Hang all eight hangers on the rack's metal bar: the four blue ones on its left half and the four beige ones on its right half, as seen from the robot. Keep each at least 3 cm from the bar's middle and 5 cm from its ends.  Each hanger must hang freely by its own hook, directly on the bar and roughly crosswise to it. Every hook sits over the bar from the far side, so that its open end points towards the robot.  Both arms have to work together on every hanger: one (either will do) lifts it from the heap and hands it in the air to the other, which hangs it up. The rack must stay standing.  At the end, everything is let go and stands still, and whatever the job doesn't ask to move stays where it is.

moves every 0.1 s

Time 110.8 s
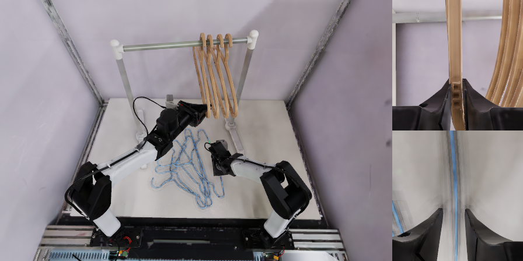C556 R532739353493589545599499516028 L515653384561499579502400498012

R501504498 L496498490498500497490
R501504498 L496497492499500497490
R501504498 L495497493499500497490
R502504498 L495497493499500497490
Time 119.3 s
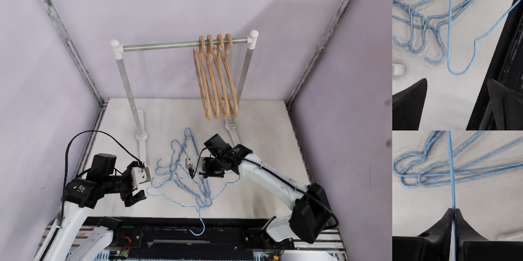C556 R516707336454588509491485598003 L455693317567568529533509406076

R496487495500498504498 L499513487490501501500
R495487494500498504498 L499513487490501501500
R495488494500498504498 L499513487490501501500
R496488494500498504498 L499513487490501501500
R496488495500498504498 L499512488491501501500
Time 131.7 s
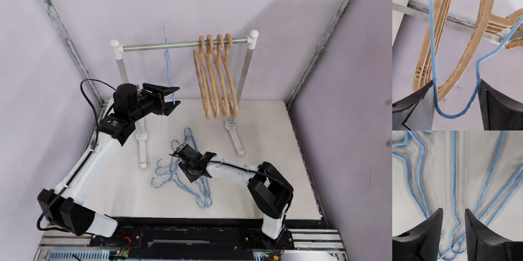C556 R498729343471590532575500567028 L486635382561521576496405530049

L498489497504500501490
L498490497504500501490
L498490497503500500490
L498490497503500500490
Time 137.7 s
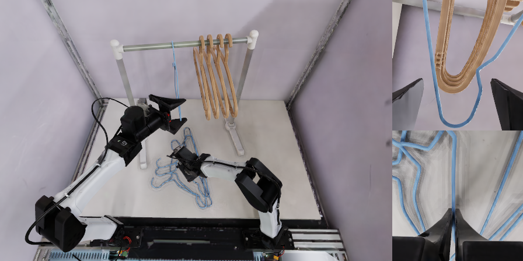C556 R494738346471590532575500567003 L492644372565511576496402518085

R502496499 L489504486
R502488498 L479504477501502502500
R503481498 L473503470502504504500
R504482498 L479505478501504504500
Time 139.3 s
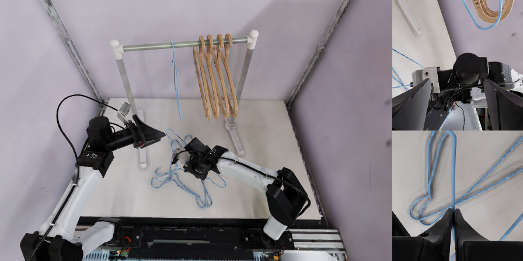C556 R504717337461591515532499595003 L471658351584518551538413468067

R526488471497467497498 L491530479511522518500
R526490470497467497498 L490527479512522518500
R526491470497467497498 L490526479512522518500
R526492470496467497498 L490526477512522517500
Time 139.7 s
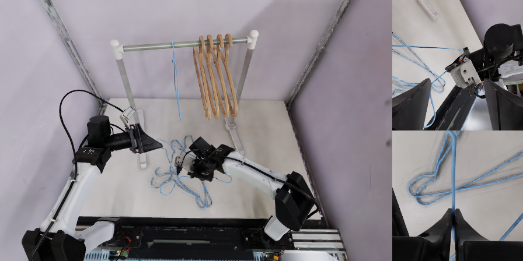C556 R509713332461592504504498600003 L468666348587527540546428448067

R527492469496467497498 L489527476511522517500
R526492469495467497498 L488528475510522516500
R525490470496467499498 L488527474510521516500
R524488470496467501498 L488527473510521516500
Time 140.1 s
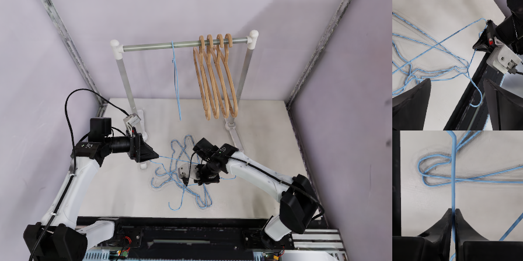C556 R514711327464593492475499597003 L464674343587539530548447430067

R521486473496470503498 L488526472510521515500
R519485474496473504498 L487526474510520516500
R515488477495479504498 L485527476510519516500
R511490480495484504498 L484527476510519517500
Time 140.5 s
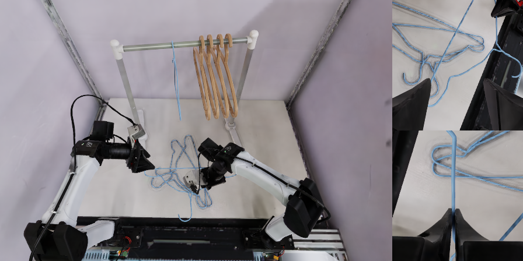C556 R518708324466592484454499589003 L461681338585549521541467415067

R508492483495490503498 L484527476509518517500
R506493486496494503498 L484528475508518517500
R505493487496496503498 L488522478503513512500
R505493488496497503498 L489522476502512511500
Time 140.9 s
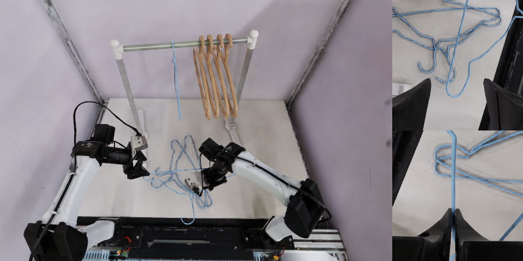C556 R518708323465592482449498586003 L456687336579559518531487406067

R505494488496498502498 L490521476501511510500
R505495488496499502498 L491520476500510509500
R505495488495499502498 L494516478498508507500
R505495488495499502498 L496514479496507506500
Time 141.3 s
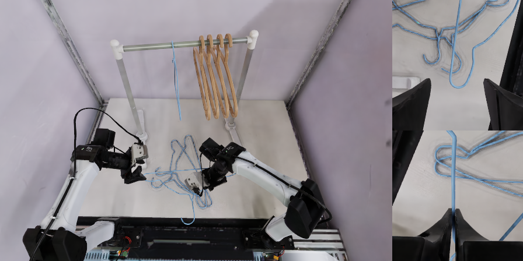C556 R518708323465592482449497586003 L453692333574565518524499403067

R505495488495499501498 L497513480495506505500
R505495488496499501498 L497514479495506505500
R505495488496499501498 L497514479494506504500
R505495488496499502498 L498512480494505503500
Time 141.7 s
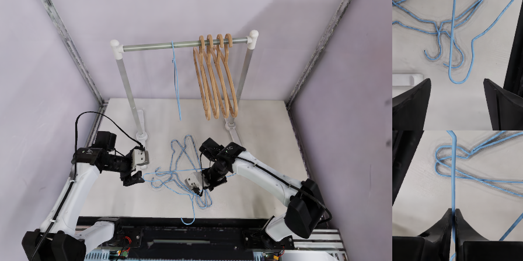C556 R518708323465592482449497586003 L452694332571569517519505402067

R505495488496499502498 L498511481493504503500
R505495488496499502498 L499510481493504502500
R505496488495499501498 L500508481492503501500
R505496488495499501498 L501507482491502500500
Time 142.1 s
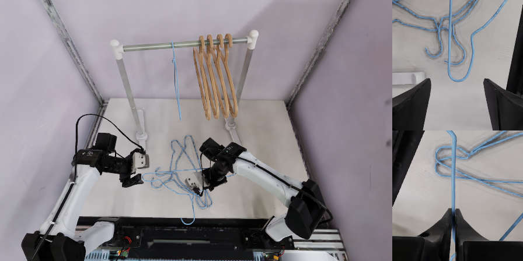C556 R518707323464592482449497586003 L451695331569570517515509402067

R505497489496499501498 L501506483490501500500
R505497491496499501498 L502506483489500499500
R504497491497499501498 L502506483489500499500
R504498491496499501498 L502506483489500499500
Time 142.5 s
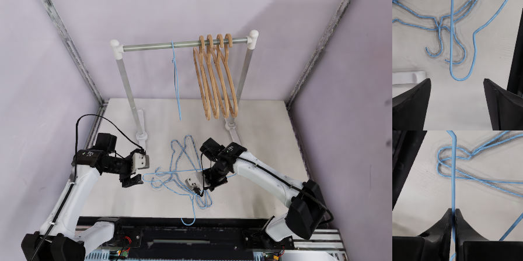C556 R518707322464591481448498586003 L451696331568571517515510402067

R504498491497499501498 L502505483489500498500
R504498492497499501498 L502505483489500498500
R504498492497499500498 L502505483489500498500
R504499492497499500498 L502505483489500498500
R504499492496499500498 L502505483489500498500
R504499492497499500498 L502505483489500498500
R504499492497499500498 L502505484490500498500
R504499492497499501498 L502504487491500498500
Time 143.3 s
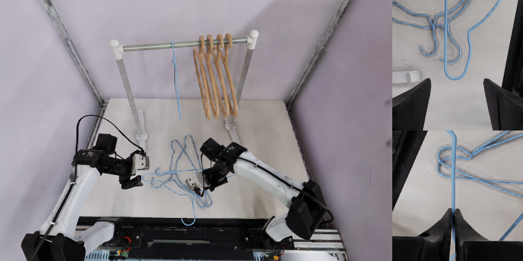C556 R518707322464591481448498586003 L451696329568572514514506401067

R504499492497499501498 L503503491493500498500
R504499492497499500498 L503501494495500498500
R504499492496499500498 L503500495496500498500
R504499492496500500498 L503500495496500498500
R504499492497500500498 L503500495496500498500
R504499492497500501498 L503500495496500498500
R504499492497500501498 L503500496496500498500
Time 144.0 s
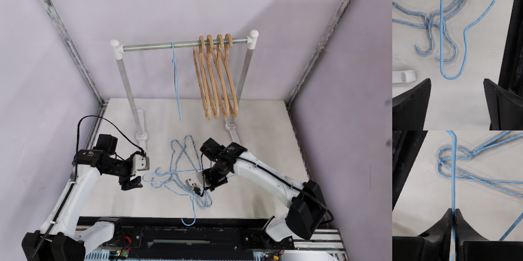C556 R518707322464591481448498585003 L451697328568572512514503401067

R504499492497500500498 L503500496497500498500
R504499492496500500498 L503500497497500498500
R504500492496500500498 L503499497498500498500
R504500492496500500498 L503499497498500498500
R504500492496500500498 L505503499
R504500492496500500498 L506506501498499498500
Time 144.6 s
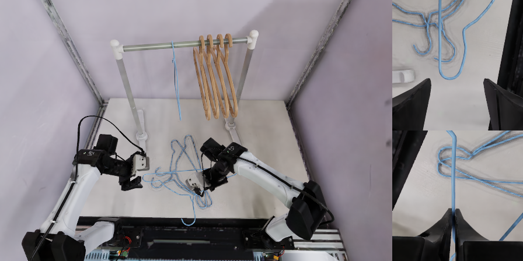C556 R518707322464591481448497585003 L451698327568572511514502401067

R504500492496500500498 L513512503499499498500
R503500492496500500498 L518516507501499498500
R503500492496500500498 L523519510
R503500493497500500498 L524518513503498498500
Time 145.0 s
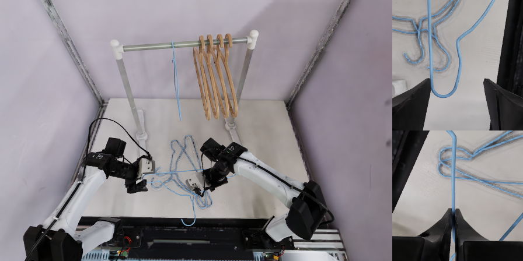C556 R518707322464591480448498585003 L456704326569572507511500401067

R503500494 L520514515504496499500
R503500494 L516512516504495500500
R503500494 L510507515503495500500
R503500494 L506504513503495500500
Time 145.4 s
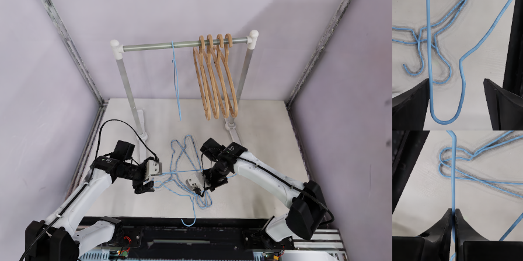C556 R518707322464591480448498585003 L461708328570571509511502401067

R503500494 L503501511502496500460
R503500495 L501501508501496500460
R503501497 L501500506501497501460
R502501498 L500500505500497501461
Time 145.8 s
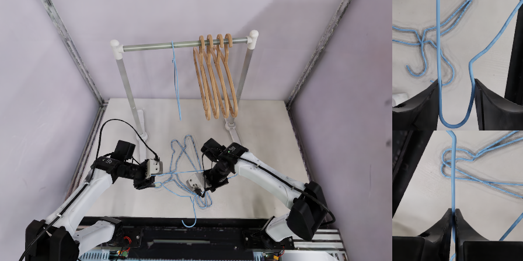C556 R519706321464591479448499585003 L462708329570571510512503401039

R502501498499500500526 L500501505500497501461
R501501498499500500526 L500500505500497501461
R502501499499500500522 L500500505
R502501499 L501500505
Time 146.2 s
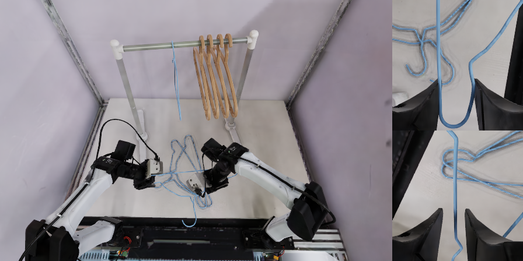C556 R519706321463591479448499585028 L461708329569571511513502401039

R505495501 L501500505
R508488502 L501499505
R513476503499502500500 L501499505
R514464505500504501500 L500499505
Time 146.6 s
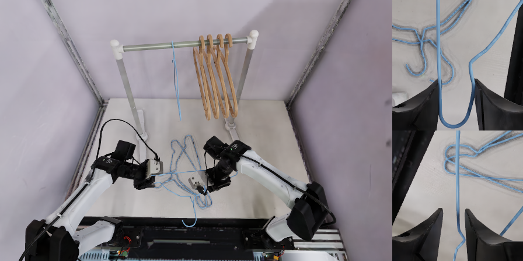C556 R521703321463590478450500586028 L462708329569571511513502401039

R515460502501509502493 L498498506499495497490
R516463498500513503493 L495498506497493495490
R515473494499518503495 L490497505493489491490
R512480495498522503500 L488495504490486487490
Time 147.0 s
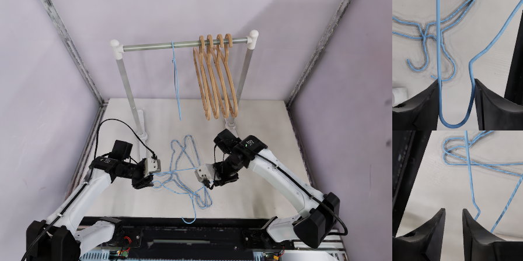C556 R526692322457589485460496591021 L459708330570570514519500402039

R506488498498524503500 L486493500487484484490
R503496500498525503500 L486493496484483482490
R499504504497525503500 L486493493483484480490
R495507510499524503500 L487492492482484479490
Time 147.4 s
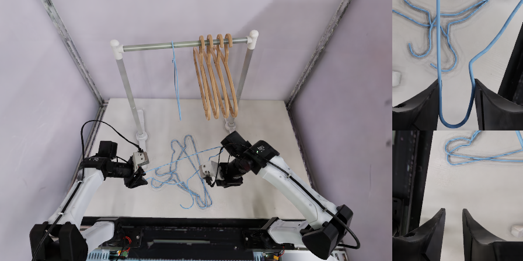C556 R528690319452587492479498598021 L451708331575563520537485408039

R491508515501524503500 L489491491482484478490
R490509517502523503500 L490489492483485478490
R488510518503522503500 L492488493484485478490
R487510518503522503500 L493487495484484478490
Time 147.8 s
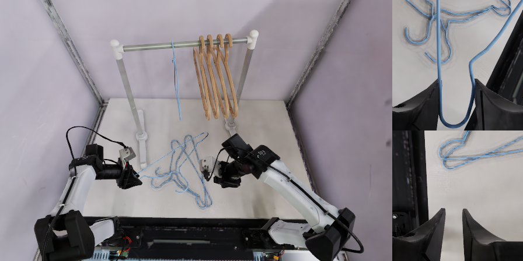C556 R527693320450586500499499600021 L445707330580554526550464421039

R484511519504521503500 L495484498486484478490
R482512519504520503500 L496482501486483478490
R481512520505520503500 L499480504486482477490
R480512520505520504500 L501478506485481477490
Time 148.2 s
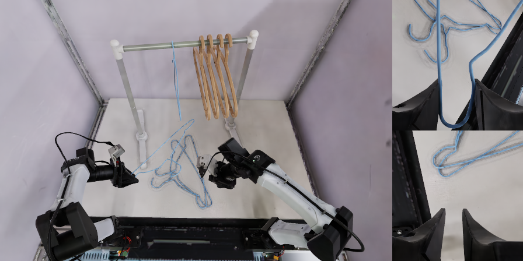C556 R524697322449586507514500599021 L442705331582545534555448435039

R479512521505520504500 L504476510485480477490
R478512522505520504500 L506474514485479477490
R477512522505520503500 L507469520488478478490
R476515523505520503500 L508466525489478478490
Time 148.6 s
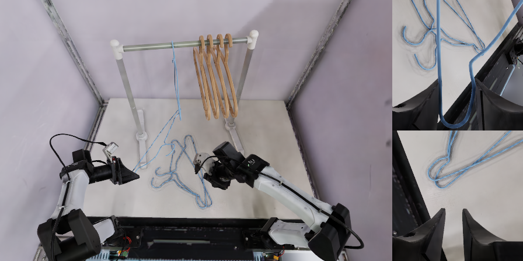C556 R519701324449585516529499596021 L443700334581538545557430456039

R475518522504520502500 L511462531489478478490
R475519523504521502500 L513459535488479477490
R473518523505521503500 L515456538488479478490
R473518523505521503500 L514454542488478480490
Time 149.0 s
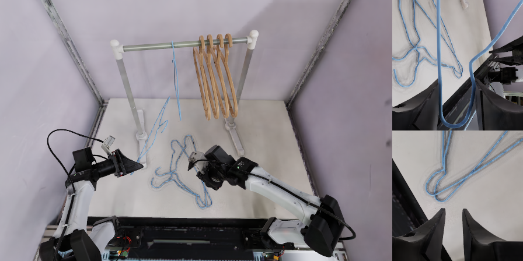C556 R514706326452585523542500591021 L448692340578530554549416476039

R478513520505517503500 L508463536491481485490
R478512521505517503500 L508463537492481486490
R478512520505517503500 L508463538492481487490
R478513519505516503500 L509464536494483489490
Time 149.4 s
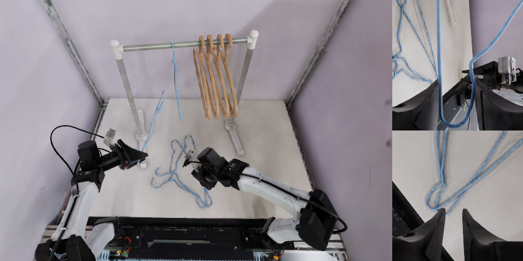C556 R509710329455585528553500585021 L453686347574528561540408494039

R477515518505516503500 L510458540495482489490
R476514519505517503500 L508452544496481488490
R476514519505517503500 L509450544497482488490
R474516519505518503500 L510449545497482487490
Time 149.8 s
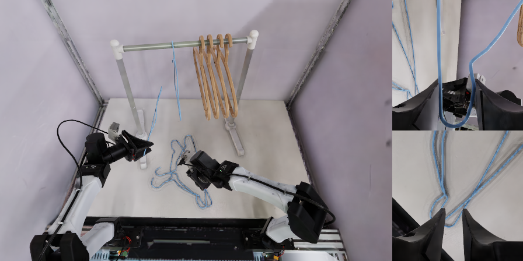C556 R505716330459585533562500578021 L459679355570529565531405509039

R472513521506518503500 L511449546497483487490
R470510522507519504500 L512448546497483487490
R467509524508520505500 L513447546497484486490
R465508525508521506500 L514448546497485485490
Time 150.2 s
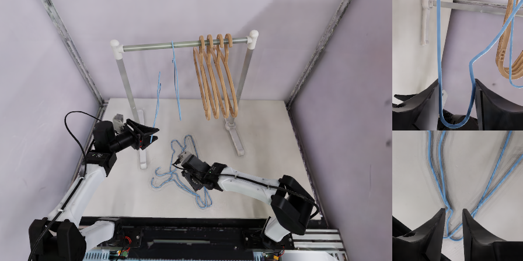C556 R500722332465586537572499569021 L465670366566529569519404522039

R465508525508521506500 L514449545497486484490
R462511526508524506500 L514448543496487484490
R460514527508526506500 L514445540495488484490
R466510524508522505500 L509450531498490487490
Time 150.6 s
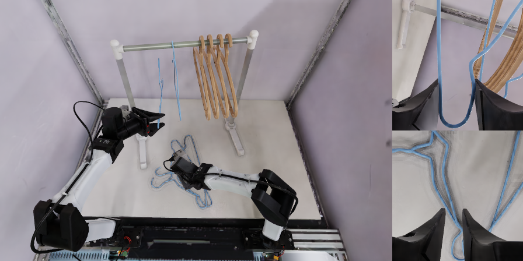C556 R491728335471586543583499556021 L471661376564528571506405532039

R470509523508521505500 L505450522498491490490
R474507521508520505500 L501452515498493493490
R478503520508516505500 L499449511499494495490
R483502516507512503500 L499447507501495497490
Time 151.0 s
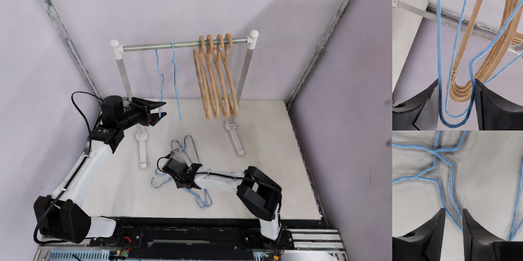C556 R486732338476585547589500545021 L472650380563528573499407536039

R489499513507509503500 L498449505504495498490
R490496513508507502500 L498451505506495498490
R491497511507506502500 L497459506506495499490
R492498510507505501500 L499462506508495499490
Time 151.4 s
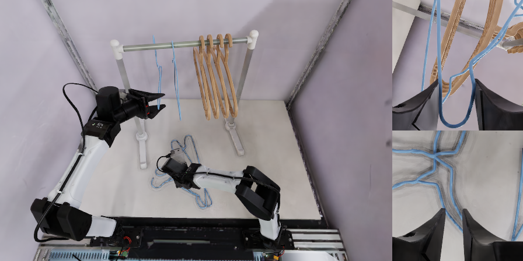C556 R485732339477584549591501542021 L472640380562526574498406535039

R491498510507504501500 L501465505510495499490
R491498510507504501500 L502465505511496499490
R492498510507504501500 L501467505511496498490
R492498510507504501500 L501467503511496498490
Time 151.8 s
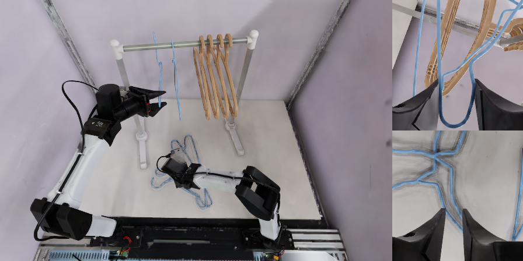C556 R485732339477584549591501542021 L474637380562525575498406533039

R492498510507504501500 L503471502511496498490
R492498510507504501500 L505472500511497498490
R491498510507504501500 L505471500512497498490
R492498509506503501500 L503472500512497498490
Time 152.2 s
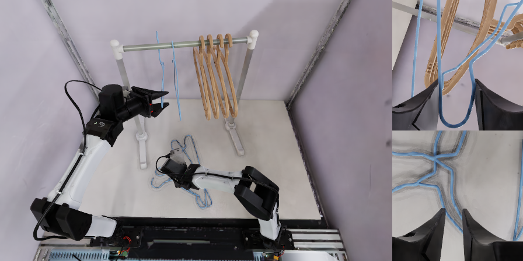C556 R484732339478583551591500541021 L476637379562525574499405532039

R494497509505503502500 L503474499512497498490
R496496508504503502500 L501475499511497498490
R497497507504502501500 L499476500510497498490
R497497507503502501500 L497475500510497498490
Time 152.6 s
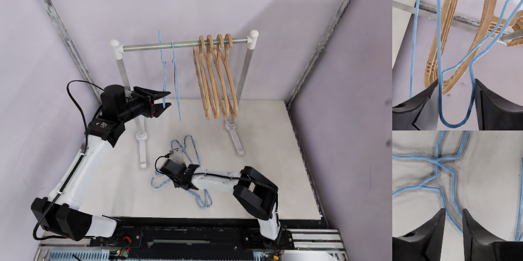C556 R484732340478583552592500540021 L478637379563524574499405532039

R497497507503502501500 L496475501510496498490
R497497506503502501500 L496475501510496498490
R497497506503502501500 L496475501510497498490
R498498506503502501500 L496475500510497498490
R498498506503502501500 L496475500510497498490
R498498506503502501500 L496475500510497498490
R497498506503502501500 L496475500510497498490
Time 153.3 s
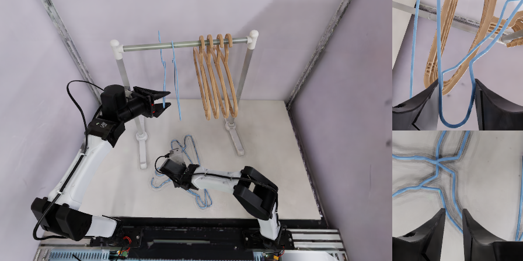C556 R484732340478583552592500540021 L478636379562524574499405531039

R498498506503502501500 L496475500510497498490
R498498505503501501500 L497476500510497498490
R498498505 L497480500508498498490
R498499504 L499486500506499499490
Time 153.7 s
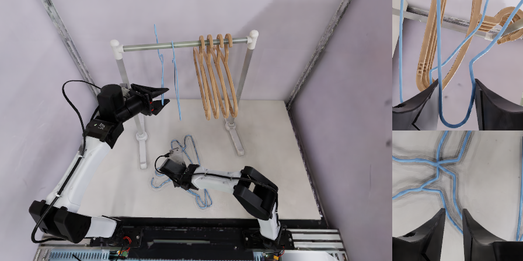C556 R483732340477582553592500539021 L477632379561518577497403525039

R499499504 L500493501503499499490
R499499504 L500496501
R500499504 L500497501
R500499504 L501497501
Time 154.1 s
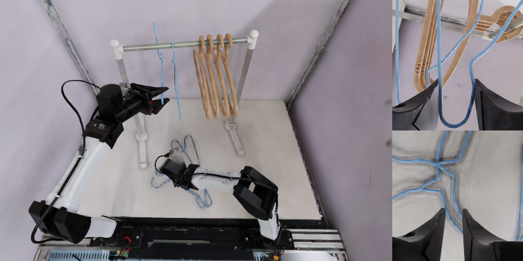C556 R483732341477582553592500539021 L477631379561517577497403524039

R500499504 L501497500
R500499504 L501498500
R500499504 L501498500
R500500503 L500498501
R500500502 L500498500
L501498500
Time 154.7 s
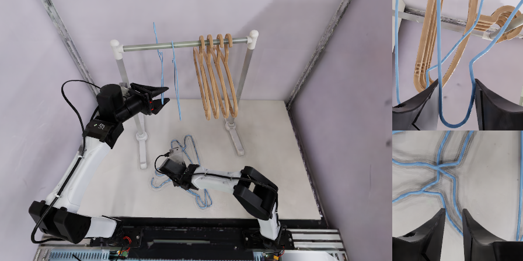C556 R483731341477581554592500539021 L477631379561517577497403524039

L500498501
L500498501
R500503501 L501496501503499500490
R499504502 L501494502505498500490
R498508504 L503495500506498500490
R496512507 L506498497507498500490
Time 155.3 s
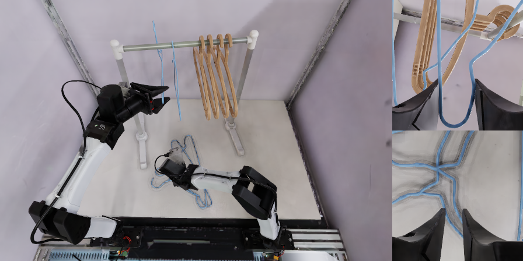C556 R483733342478581554592500539021 L477630379560514578496402521039

R495514509 L509503494506499500490
R493515511 L512506492506499501490
R493511513 L511508493506499501490
R494508514 L509510494505499501490
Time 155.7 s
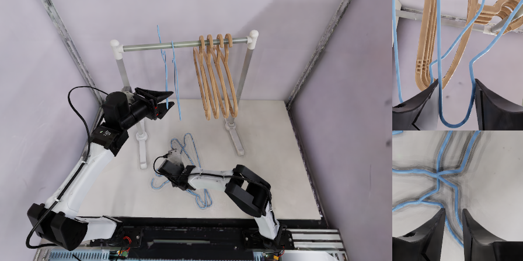C556 R481737343478581554592500538021 L481633375561512578497402518039

R497506512 L505512496504499501490
R499507508 L503512498503499500490
R500506505 L503513498503499500490
R500504503 L503512498
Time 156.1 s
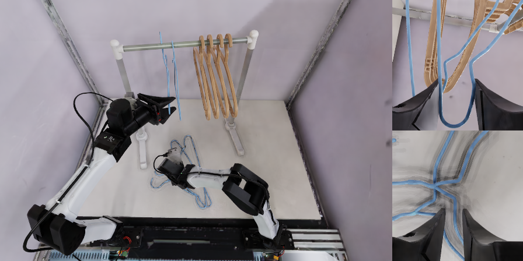C556 R480739345478580555593500538021 L483638374561512579497402517039

R500501503 L502508499
R500501502 L501505500502500500490
R500501502 L500504500
R501502502 L500507500
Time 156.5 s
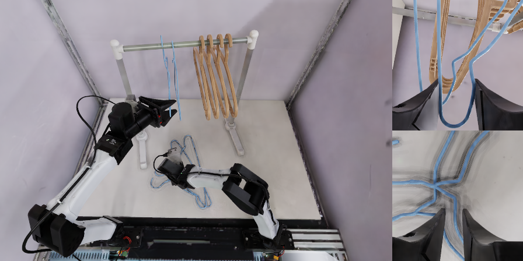C556 R480739345478580555592500538021 L483641373561511579497401516039

R500501502 L500508500
R500501502 L500508500500500501490
R501502502 L500507500
R501502502 L500506500
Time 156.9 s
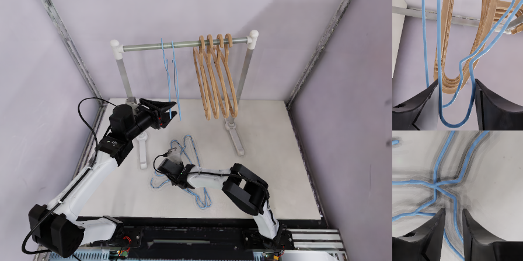C556 R480739345478580555592500538021 L483643373561512579497402517039

R501501502 L500506500
R501501502 L500504500
R501502502
R501501502
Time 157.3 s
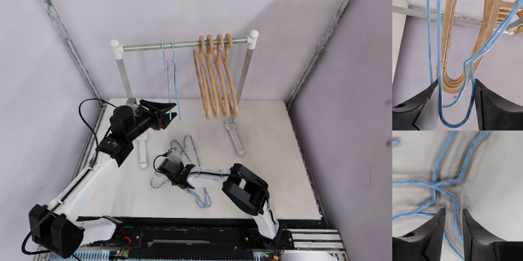C556 R480739345478580555592500538021 L483644373561512578497402517039

R500501502
R501501502
R501501502
R501502502
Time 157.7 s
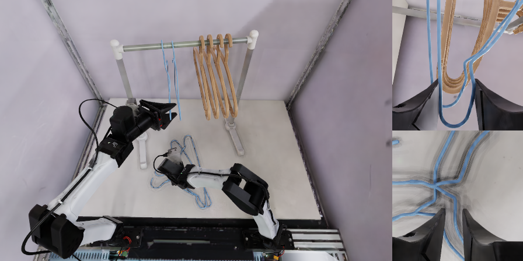C556 R480739345478580555592500538021 L483644373561512579497401517039

R501502502
R501501502
R501501502
R501502502
R501502502
R501501502
R501502502
R501502502
R501502502
R501501502
R501501502
